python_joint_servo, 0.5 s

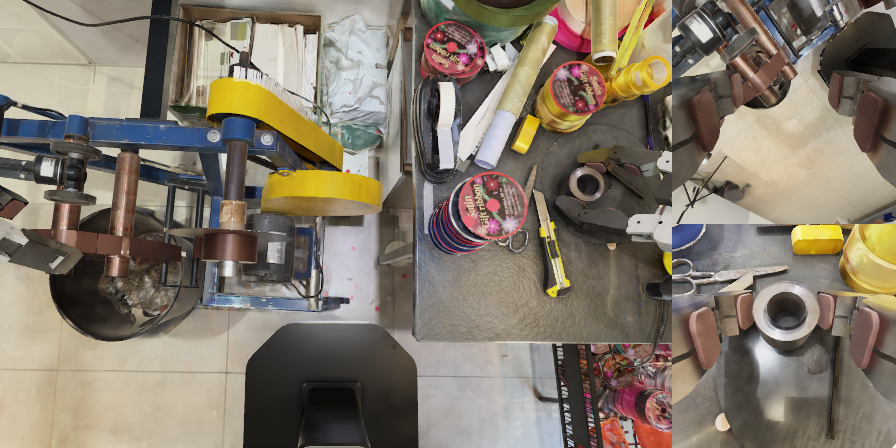R joints 134 -37 60 73 -87 78 -60, 548 -421 27, 33 55 -76, 86 -50 1, 65. L joints -149 -74 114 -106 -70 148 -23, 440 426 160, -8 -3 -100, -67 -74 8, 102. Camera 364 19 838, 13 -2 -99, 0 -100 2
right.servo_j([2.340, -0.646, 1.050, 1.266, -1.525, 1.356, -1.048])
right.gripper.move(0.065)
left.servo_j([-2.608, -1.295, 1.984, -1.850, -1.221, 2.582, -0.398])
left.gripper.move(0.102)

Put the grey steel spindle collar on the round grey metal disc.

right.servo_j([2.375, -0.611, 1.064, 1.267, -1.500, 1.413, -1.038])
right.gripper.move(0.093)
left.servo_j([-2.608, -1.300, 1.986, -1.851, -1.222, 2.581, -0.404])
